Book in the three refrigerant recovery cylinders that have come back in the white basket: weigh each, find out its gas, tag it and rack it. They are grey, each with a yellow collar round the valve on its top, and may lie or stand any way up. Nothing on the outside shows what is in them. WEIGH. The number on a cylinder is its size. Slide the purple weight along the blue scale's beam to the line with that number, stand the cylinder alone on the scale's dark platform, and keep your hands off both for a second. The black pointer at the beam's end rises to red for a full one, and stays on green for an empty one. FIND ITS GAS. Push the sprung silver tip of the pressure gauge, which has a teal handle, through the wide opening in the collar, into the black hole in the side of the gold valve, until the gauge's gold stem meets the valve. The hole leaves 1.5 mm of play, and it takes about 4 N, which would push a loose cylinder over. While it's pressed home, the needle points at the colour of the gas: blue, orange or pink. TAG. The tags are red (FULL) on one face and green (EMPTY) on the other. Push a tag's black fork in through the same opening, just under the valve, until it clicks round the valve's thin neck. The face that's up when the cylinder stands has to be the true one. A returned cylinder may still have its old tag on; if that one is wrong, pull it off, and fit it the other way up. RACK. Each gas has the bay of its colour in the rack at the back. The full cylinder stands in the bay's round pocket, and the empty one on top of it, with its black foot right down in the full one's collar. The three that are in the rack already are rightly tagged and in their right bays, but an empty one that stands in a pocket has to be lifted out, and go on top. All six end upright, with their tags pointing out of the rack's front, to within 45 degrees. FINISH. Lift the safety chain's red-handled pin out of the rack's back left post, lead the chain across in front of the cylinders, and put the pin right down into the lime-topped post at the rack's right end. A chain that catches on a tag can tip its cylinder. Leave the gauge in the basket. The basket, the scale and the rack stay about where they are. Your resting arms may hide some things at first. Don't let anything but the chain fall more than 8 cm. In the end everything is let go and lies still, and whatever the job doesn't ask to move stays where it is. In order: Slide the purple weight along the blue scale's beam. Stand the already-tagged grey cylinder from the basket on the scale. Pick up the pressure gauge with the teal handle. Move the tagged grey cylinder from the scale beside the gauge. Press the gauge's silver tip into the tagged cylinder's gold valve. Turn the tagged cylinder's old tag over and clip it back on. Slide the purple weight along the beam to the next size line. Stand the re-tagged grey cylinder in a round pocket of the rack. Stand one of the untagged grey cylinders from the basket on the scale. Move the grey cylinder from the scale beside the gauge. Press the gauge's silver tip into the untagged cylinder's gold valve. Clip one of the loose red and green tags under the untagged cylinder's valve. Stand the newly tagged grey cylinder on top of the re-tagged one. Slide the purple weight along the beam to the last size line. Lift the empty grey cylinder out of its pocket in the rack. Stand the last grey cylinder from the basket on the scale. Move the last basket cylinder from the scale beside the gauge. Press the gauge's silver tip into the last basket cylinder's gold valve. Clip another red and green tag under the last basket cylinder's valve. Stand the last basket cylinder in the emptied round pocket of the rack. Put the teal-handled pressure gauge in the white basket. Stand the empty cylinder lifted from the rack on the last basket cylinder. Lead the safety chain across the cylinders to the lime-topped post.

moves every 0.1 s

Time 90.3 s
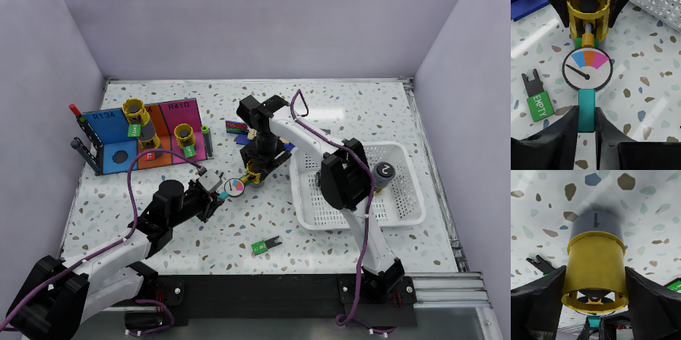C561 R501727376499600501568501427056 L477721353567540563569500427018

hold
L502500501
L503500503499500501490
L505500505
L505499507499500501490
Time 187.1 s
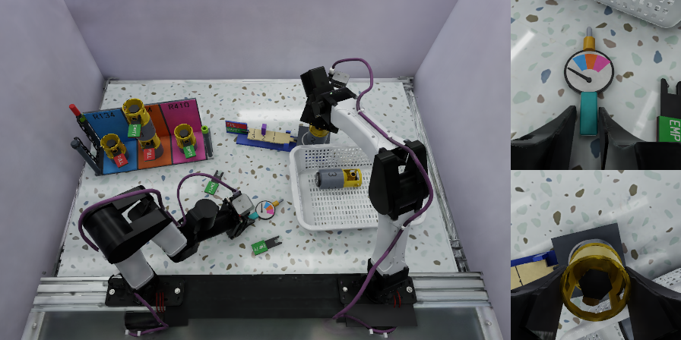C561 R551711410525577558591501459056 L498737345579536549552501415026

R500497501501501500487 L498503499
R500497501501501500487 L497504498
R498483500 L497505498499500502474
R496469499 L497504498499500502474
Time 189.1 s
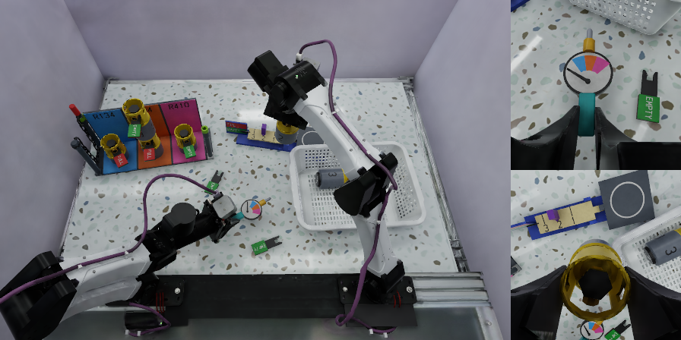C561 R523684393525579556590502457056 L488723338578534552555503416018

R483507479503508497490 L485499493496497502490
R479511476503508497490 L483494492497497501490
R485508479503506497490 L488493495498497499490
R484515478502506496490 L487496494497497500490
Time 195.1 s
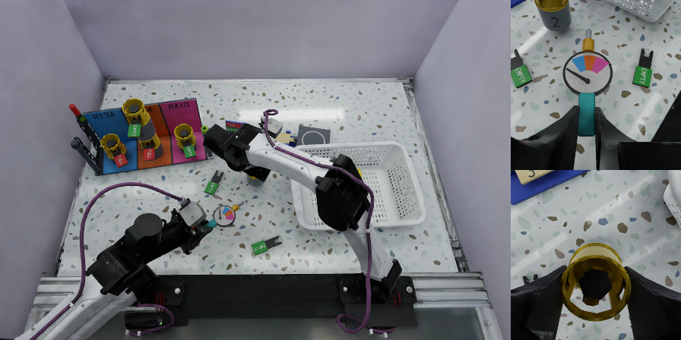C561 R503719378533576555584503445056 L471713329573536558562501422018

R504514498498500497523
R503513498498500497523
R502509499499500498520
R502508499
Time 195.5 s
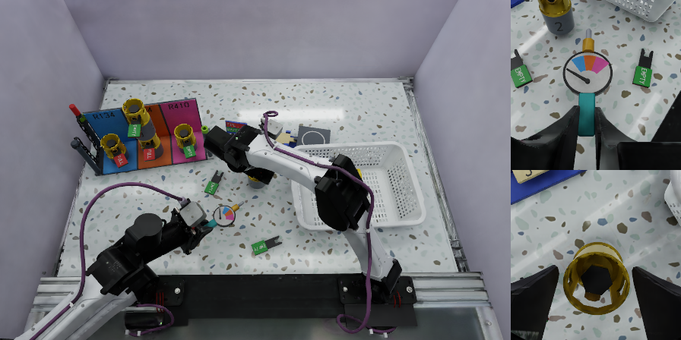C561 R503720378533576555584503445077 L471713329573536558562501422018

R502508499
R502507499
R501506499
R501490499498500499505
R502474498498500499505
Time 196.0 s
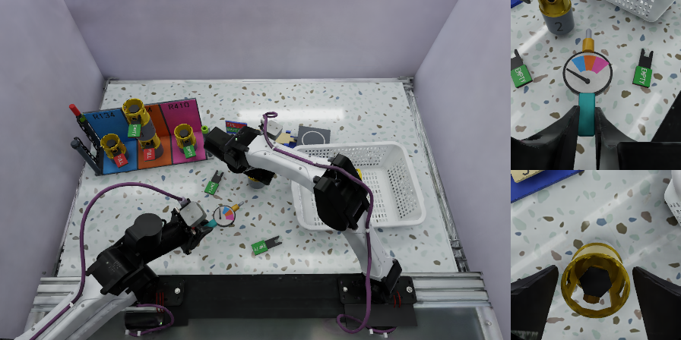C561 R503721378534576555584501445080 L471713329573536558562501422018

R502468499493502504507
R502466499489504510500
R503479496484506514500
R505492492479506515500
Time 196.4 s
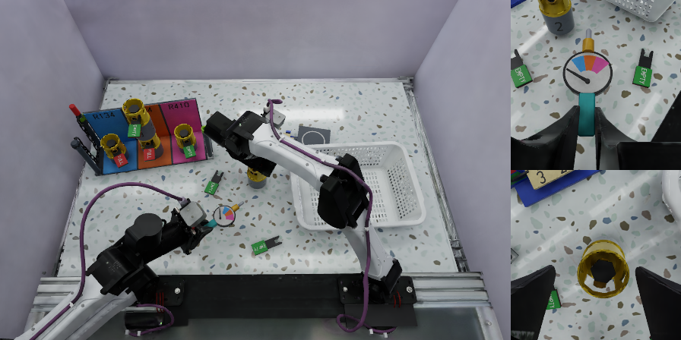C561 R503712379530581550582505443084 L471713329573536558562501422018

R503499489476506516500
R497499487476506518500
R494498486476505520500
R493497486476505520500
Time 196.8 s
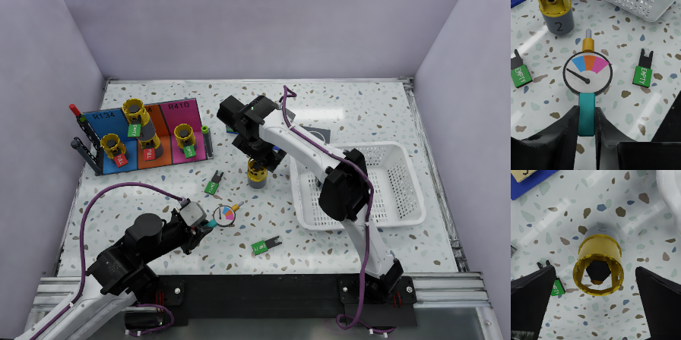C561 R504712379521592533577505436084 L471713329573536558562501422018

R493495486477505521500
R491494488478505521500
R491494486478505520500
R490492487479504520500
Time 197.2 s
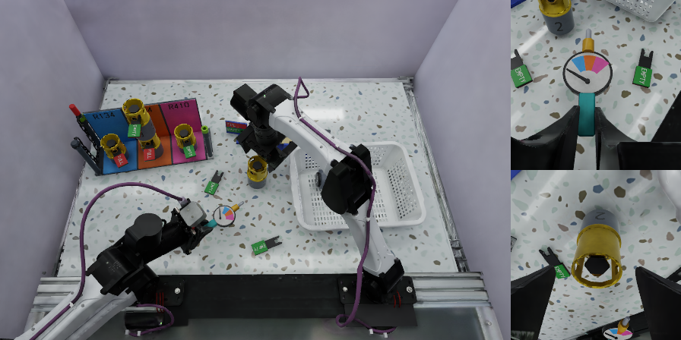C561 R504713378508598516572505431084 L471713329573536558562501422018

R490492488484503516500
R492492489488501512500
R492491490492500509500
R493491492494499507500
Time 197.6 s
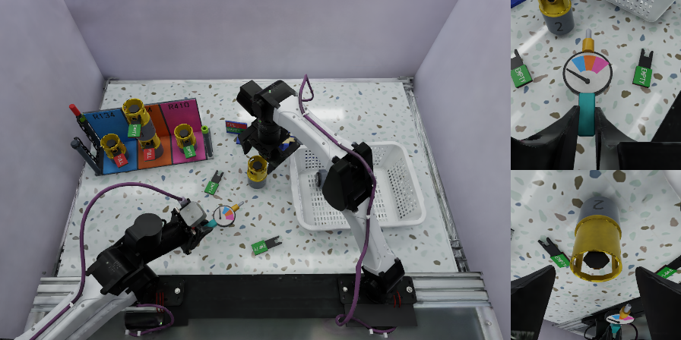C561 R504713377501600507570504428084 L471713329573536558562501422018

R494491494496499506500
R495492495496499505500
R496493496497499505500
R498495497498500503500
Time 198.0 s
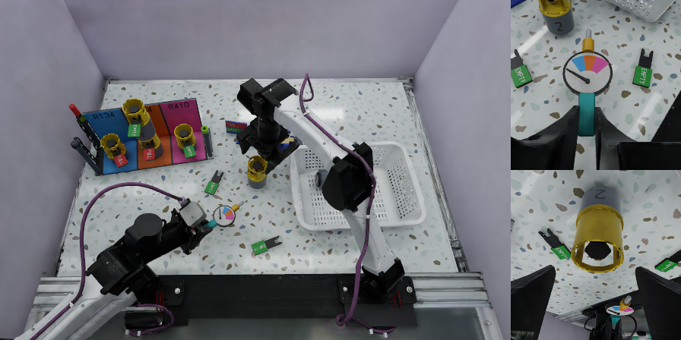C561 R502711376497600504570505429084 L471713329573536558562501422018

R500498498
hold
hold
hold
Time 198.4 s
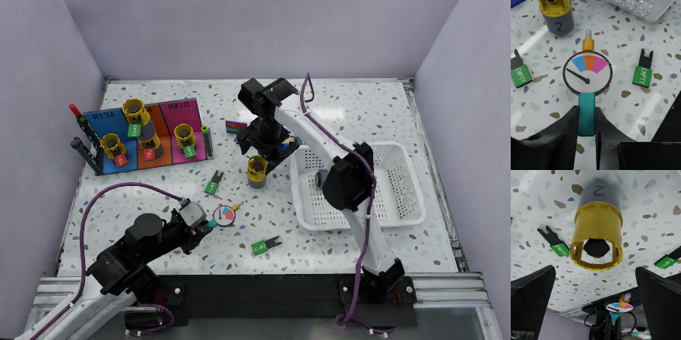C561 R502711375496600503570505429084 L471713329573537558562501422018

hold
R500511501500496499500 L501486502501498499490
R500523502499493499500 L501473503501497499490
R500532503498493498500 L502479516501493499490
R499537503498495498500 L502489528502489497490
R497528505 L501500525501490497490
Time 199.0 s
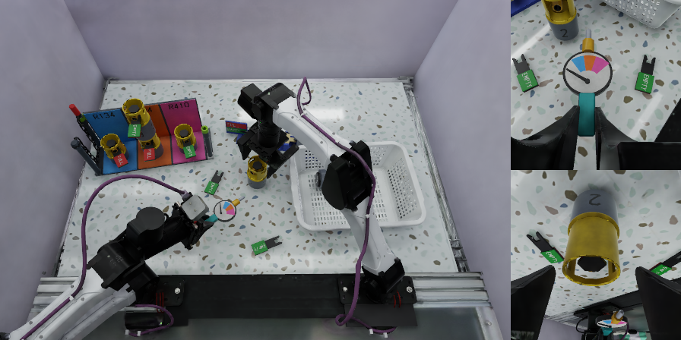C561 R503717375498600500574501432084 L472710332570538560565502424018

R497523505500499500494 L502507526502490496490
R497517505500499500494 L505509523503492496490
R498515504500500500495 L506510522503493495490
R499513503500500500492 L507510521502493496490
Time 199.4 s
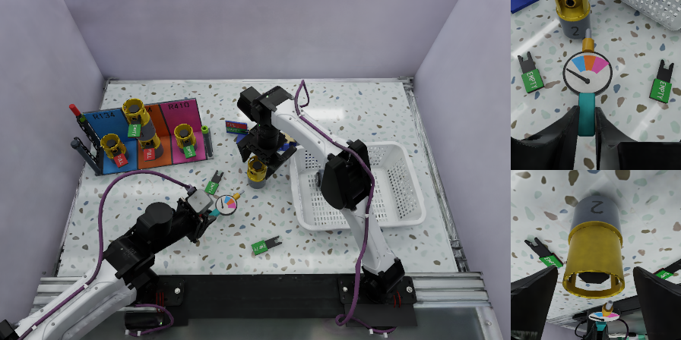C561 R502720375498600500574502433079 L473714337567539563568502427018

R499513502500500500492 L506504520503493495490
R499511502500500500494 L507498518505494494490
R499509502 L506497515505494494490
R499507502 L504496511504495494490
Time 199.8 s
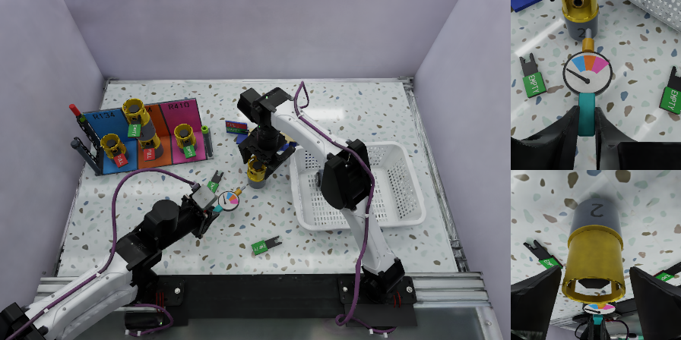C561 R502721376498600500574501433072 L474718341564539566571502430018

R499507502500500500493 L505496510503495495490
R499506501500500500493 L505496509503496495490
R499504501500500500495 L507499509502496496490
R499504501 L507500507501497496490
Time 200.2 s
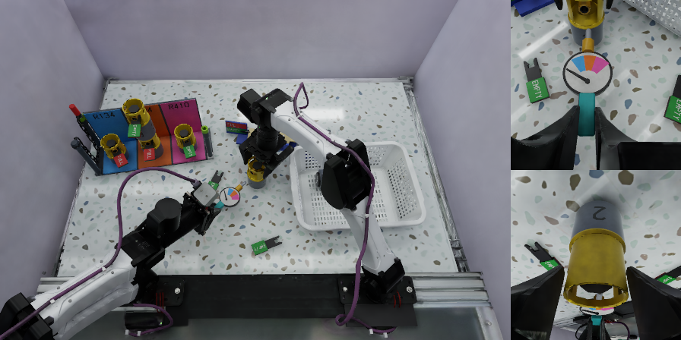C561 R502722376498600501574502433065 L475718344563537568573502432018

R500503500499500499476 L505499505502497496490
R500502500499500499476 L503497503502498496490
R500501500499500500483 L502495501502498496490
R500500500500500500487 L502494501502498496490
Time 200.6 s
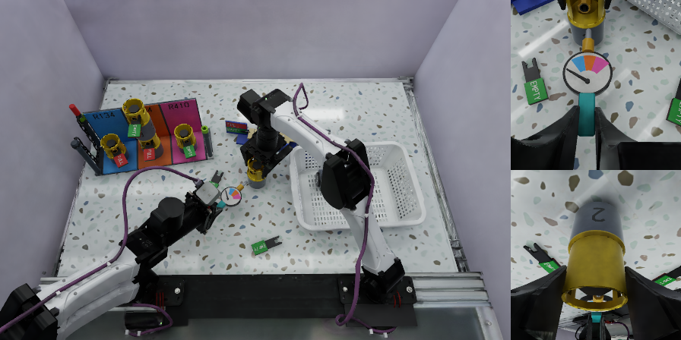C561 R502723376498600500574502433056 L476719345562537569573502432018

R500500500500500500487 L502496500501498497490
R500500500500500500486 L502496500501498497490
L501497500501499497490
L500498501
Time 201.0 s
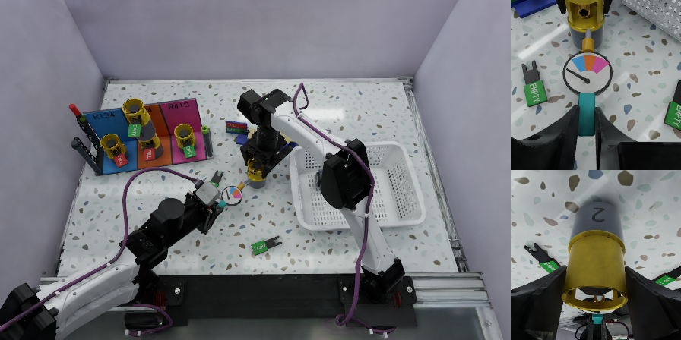C561 R502723376498600500574502433056 L477718345563535569574501433018

hold
hold
hold
hold
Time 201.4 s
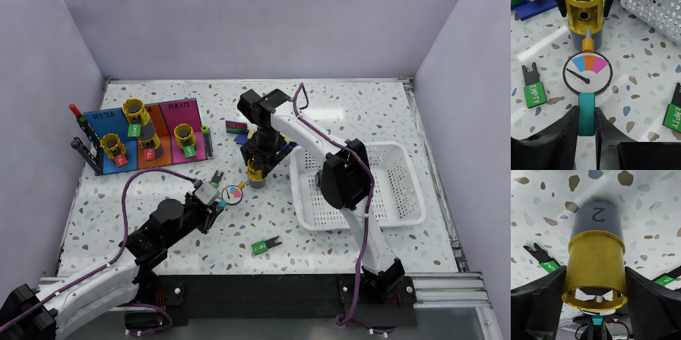C561 R502723376498600500574502433056 L477718345563534570574500433018

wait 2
L501500503499499501490
L502498507498499502490
L502497507
L504491510
L506483512501499500490
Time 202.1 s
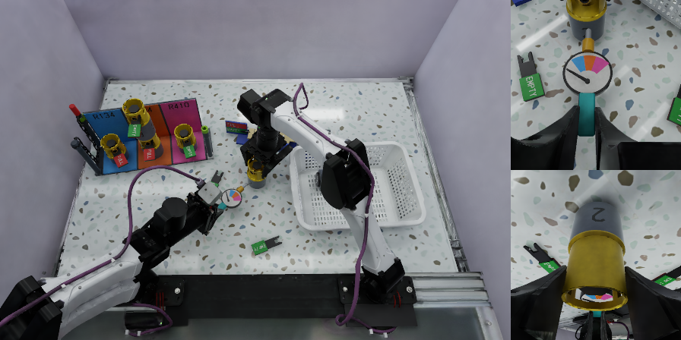C561 R502723376498600500574502433056 L476722345561540568575500433018

L508478514502499499490
L508478514
L507482513
L506485512
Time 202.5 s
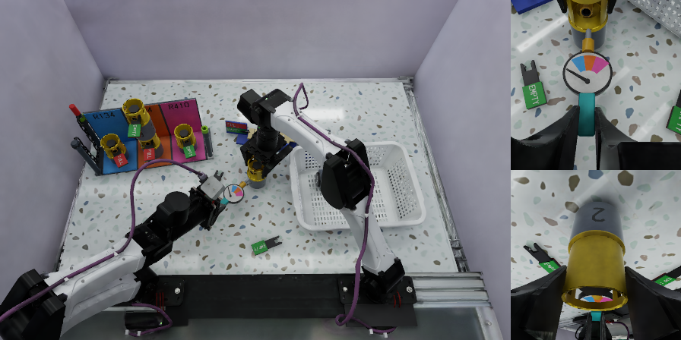C561 R502723376498600500574502433056 L478719348561540569575500434018

L506485511
L505484509
L505483508503499498490
L504482508503499498490
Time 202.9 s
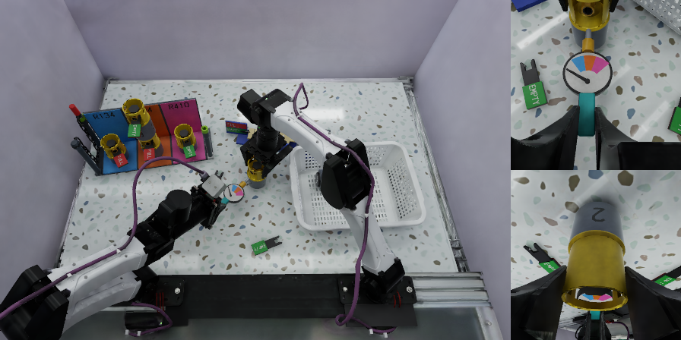C561 R502723376498600500574502433056 L478720348560542568575500434018

L504482508503499498490
L504483507503499498490
L503487505
L501495502
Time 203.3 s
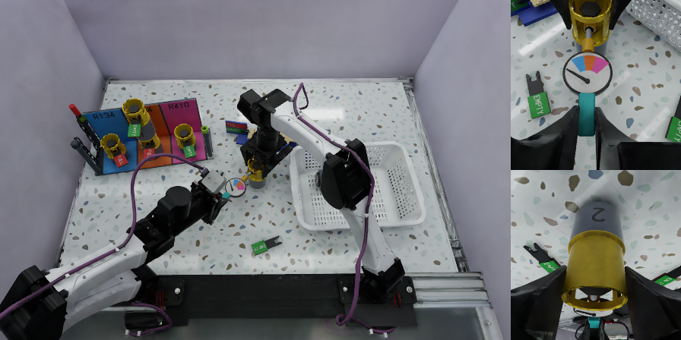C561 R502723376498600500574502433056 L479715350561538570576500434018

hold
L499502499
L499502499
L499502499
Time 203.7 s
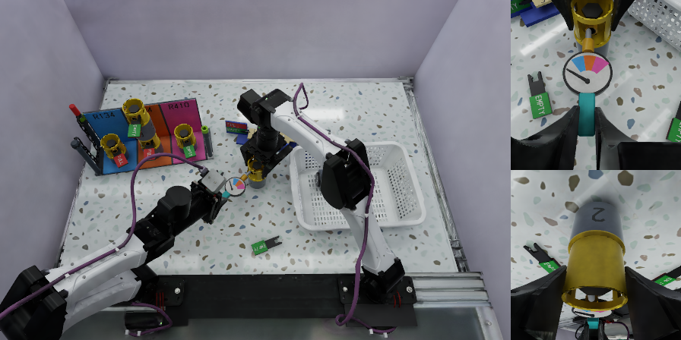C561 R502723376498600500574502433056 L479715351560538570576501435018

L500502499
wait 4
L500500501
hold
L501500501
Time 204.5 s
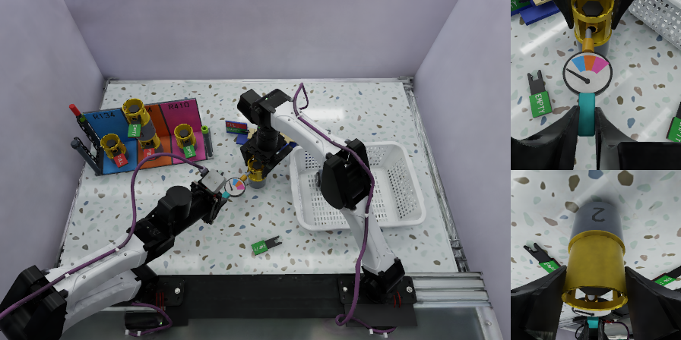C561 R502723376498600500574502433056 L479715351560538570576500435018

L502500501
L503499502499501500490
L503498503
L504497503
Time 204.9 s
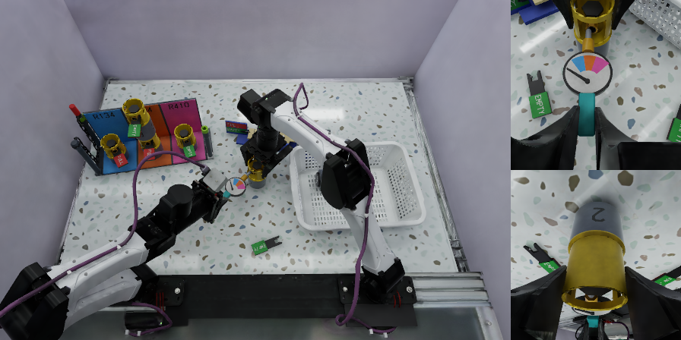C561 R502723376498600500574502433056 L479716351559540570576500435018

L503498502
L502498501
L502498501
L502498500
L502498500
L502498501
L502498501
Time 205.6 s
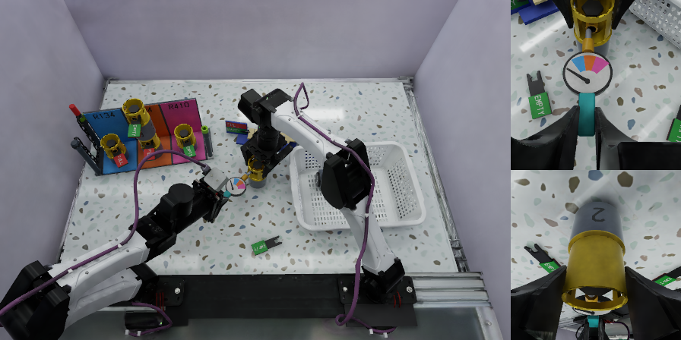C561 R502723376498600500574502433056 L480716351559540570576500435018

L502498500
L502498500
L501498500
L501498500
L501498500
L501498500
L499498498
L497498496502501499490
L497499496
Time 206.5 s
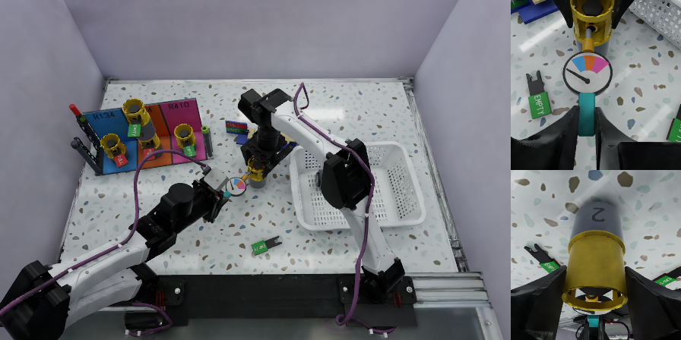C561 R502723376498600500574502433056 L480715351560540570576500435018

L498499496
L497503497
L497503498
L497503498
L497503498
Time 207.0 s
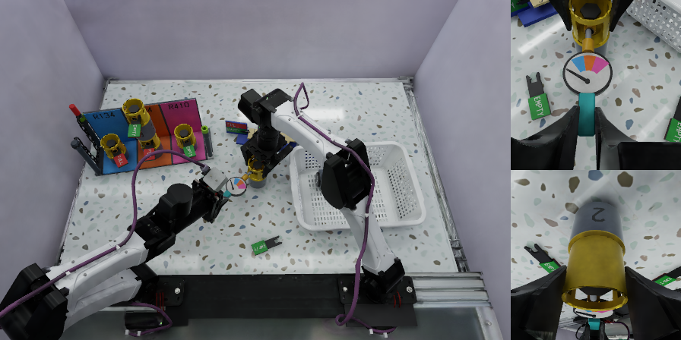C561 R502723376498600500574502433056 L480715351561539570575500434018

L497503498
L497504498
L497506498
L497508498
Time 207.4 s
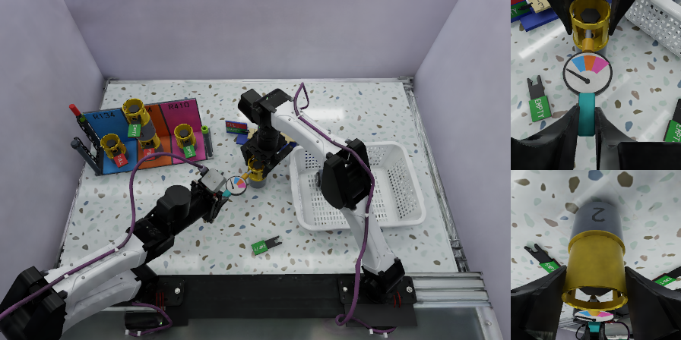C561 R502723376498600500574502433056 L480714351561536570575500434018

L497507499
L498505499
L498505499
L499505499
L499505499
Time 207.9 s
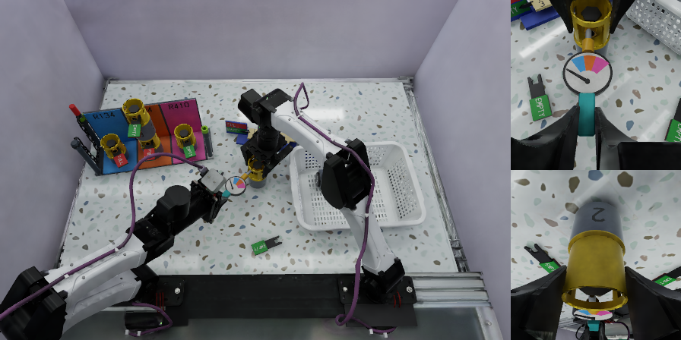C561 R502723376498600500574502433056 L479714351561537570576500434018

L500505497
L501505496
L501505496
L499504498
L500504498
L500504498
L500504498
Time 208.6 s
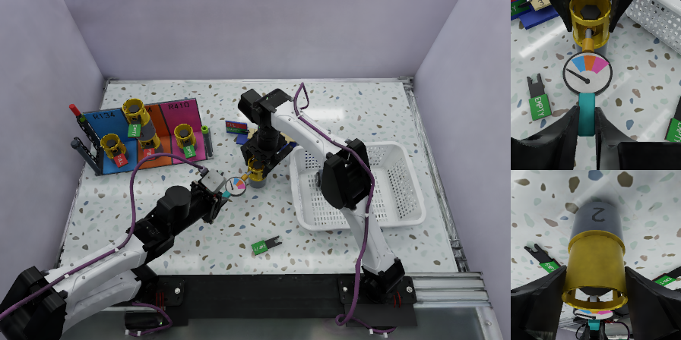C561 R502723376498600500574502433056 L479714351561537570575500434018

L500503498
L499503499
L499502500
hold
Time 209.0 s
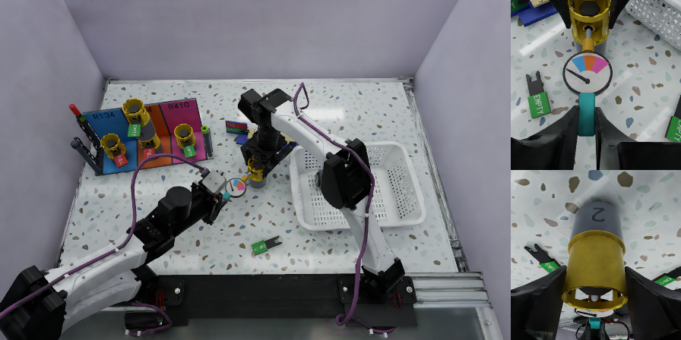C561 R502723376498600500574502433056 L479715350560538570575501434018

hold
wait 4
L502499501
L503498502499501500490
L504498503
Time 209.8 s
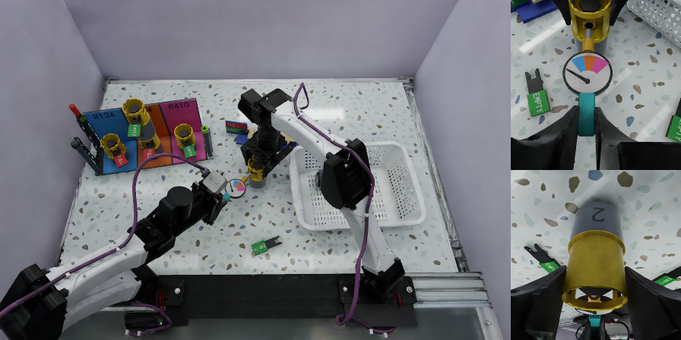C561 R502723376498600500574502433056 L479717350560540569576501435018

L504495504
L505492506
L505489506
L505487506
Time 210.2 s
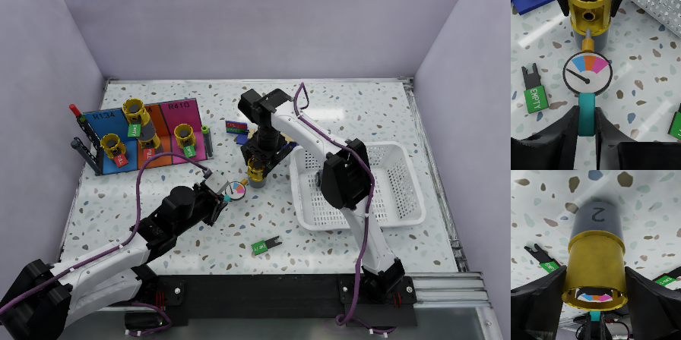C561 R502723376498600500574502433056 L479719350559543568576501435018

L505485506503500497490
L505484506503500497490
L505484506503500497490
L505484506503500497490
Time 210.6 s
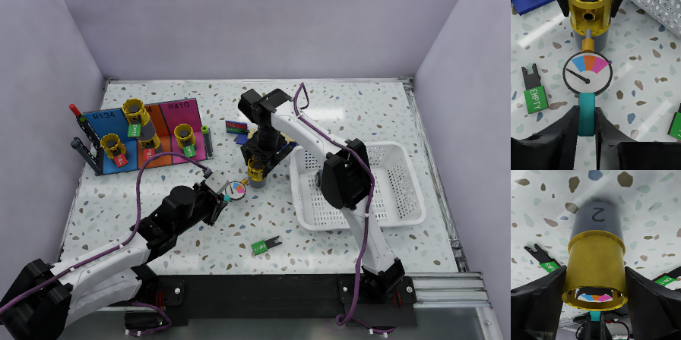C561 R502723376498600500574502433056 L479718350559542569576501435018

L504485506503500497490
L503490504
L501495502
L501495502
L501495502
L501495502
L502495501
L502495501
L502496501
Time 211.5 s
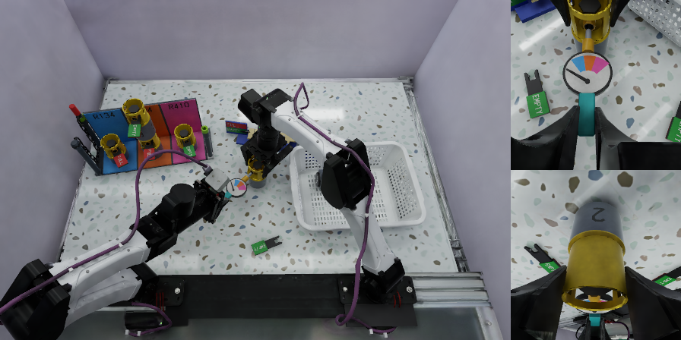C561 R502723376498600500574502433056 L480716351559541569576501435018

L502496501
L502496501
L502496501
L501496501
L502494502
L503492502
L503493502
L503493502
L503494502502501498490
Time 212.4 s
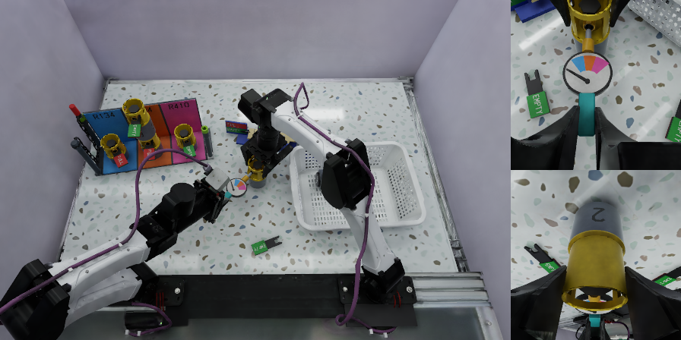C561 R502723376498600500574502433056 L480716351559542569576501435018

L503494502502501498490
L503494502502501498490
L503494502502501498490
L503494502502501498490
L503494502502501498490
L503494501502501498490
L503494501
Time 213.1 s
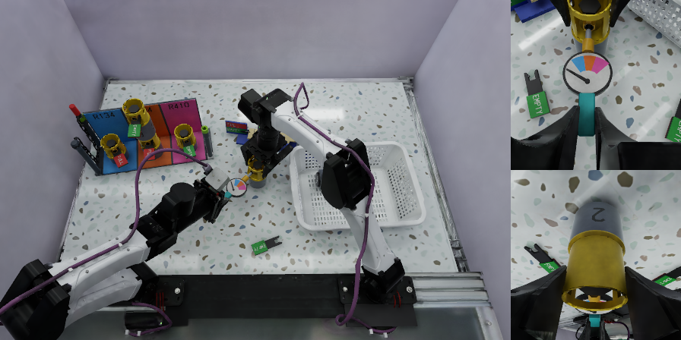C561 R502723376498600500574502433056 L480716351560542569575500434018

L503494501
L503494501
L503494501
L503494502
hold
L499502500
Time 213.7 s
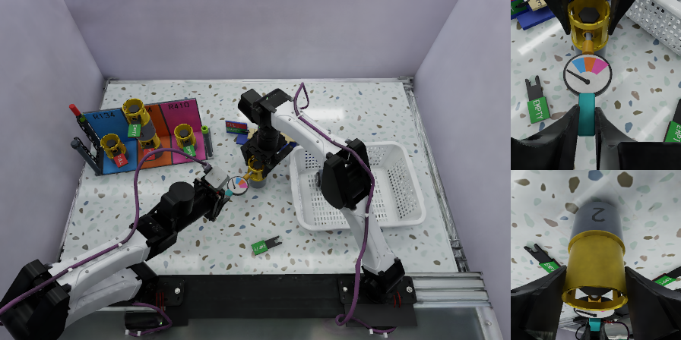C561 R502723376498600500574502433056 L481714352561539569575500434018

L499502500
L500503501501500500490
L502504503502500499490
L504504504503500498490
L505506504504500497490
L504508504503499497490
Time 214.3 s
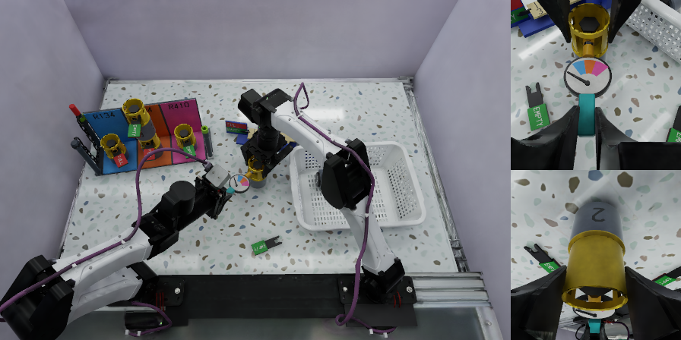C561 R502723376498600500574502433056 L482713354562535570575500434018

L503511503503499498490
L503513503
L503513503502499499490
L504512504
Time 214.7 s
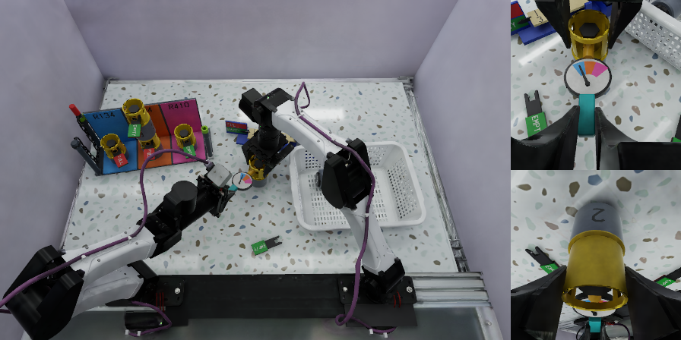C561 R503723377499600501574502432056 L484713356563532571575500434018

R497501497 L504512503
R495501495 L503511502
R493501493 L500511500
R492501492497498502490 L499511499
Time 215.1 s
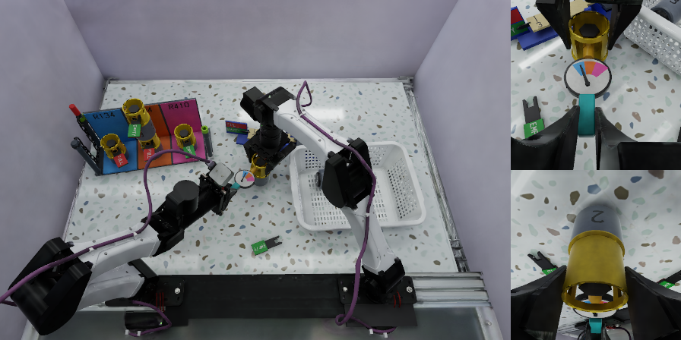C561 R505722379500600503573502432056 L486714357563530571575500434018

R491501492497498502490 L498511498
R491501491497498502490 L498511498
R491501491497499502490 L498511497
R491501492497499502490 L498511497
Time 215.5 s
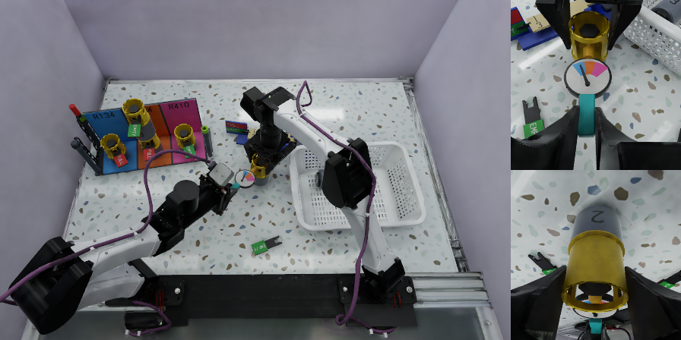C561 R505722379501600503573502432056 L486714357563530572575500434018

R492501492497499502490 L497511497
R492501492497498502490 L497511497
R492501492497498502490 L497511497
R492501492497499502490 L497511497
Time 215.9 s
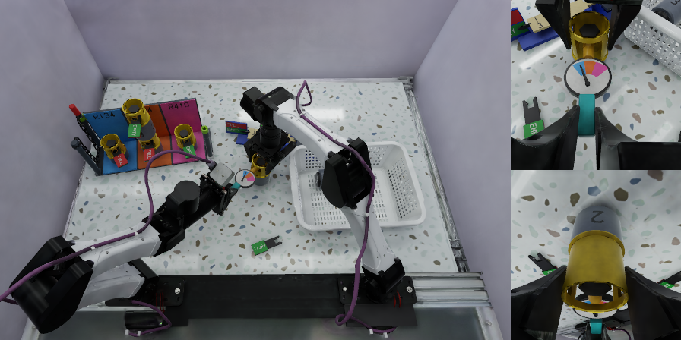C561 R505722379501600503573501432056 L486714357563530572575500434018

R492501492497499502490 L497511497
R492501492497499502490 L497511497
R492501492497499502490 L497511497
R492501492497499503490 L494510496
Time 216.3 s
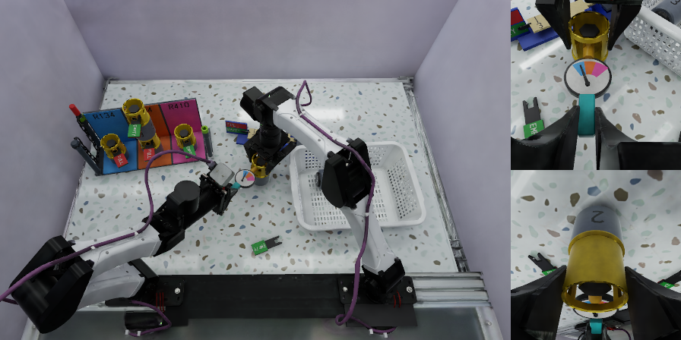C561 R505722379501600503573501432056 L486714357563530572575500434018

R492501492497499503490 L490509494498499502490
R492501492497499503490 L488509492498499502490
R492501492497499503490 L486508490498499502490
R492501492497499503490 L482508486498499502490
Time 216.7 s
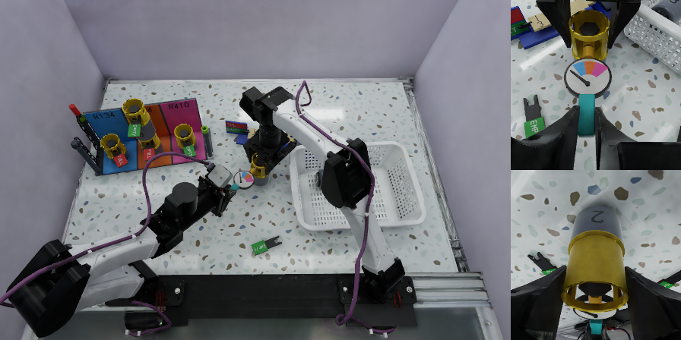C561 R505722379501600503573501432056 L485714356563529572575500434018

R493501493497499502490 L479507483497499502490
R496501495498499502490 L476507480498499502490
L476508478497500502490
R505501504 L486513478498505502490
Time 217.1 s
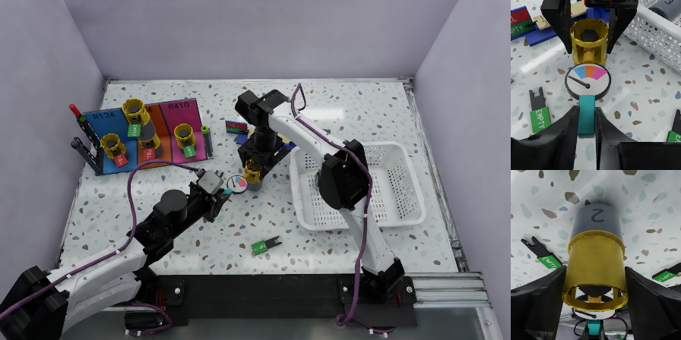C561 R500722374496600498575501434056 L481711352563527573575500434018

R510502509503502497490 L496523478497509503490
R513501512504502496490 L511536479495512505490
R512501512504502496490 L524541479494515506490
R511501510504502496490 L533544479494516506490
